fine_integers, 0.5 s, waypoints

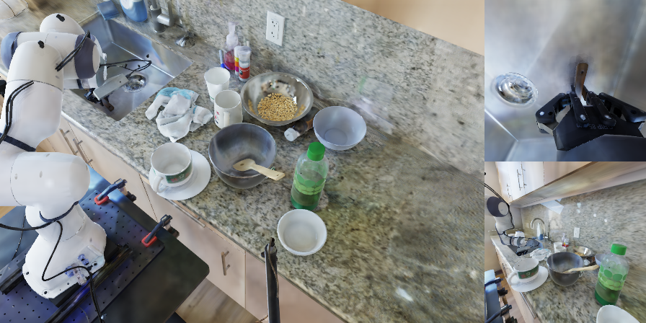R 467 536 23, 2 17 -99, -100 9 0, 22. Camera -66 -632 1181, 45 37 -81, 63 -78 -1
46741,53624,2265,-20290,22212,1736,2161

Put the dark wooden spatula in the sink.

46767,53539,2387,-20299,22252,1740,4
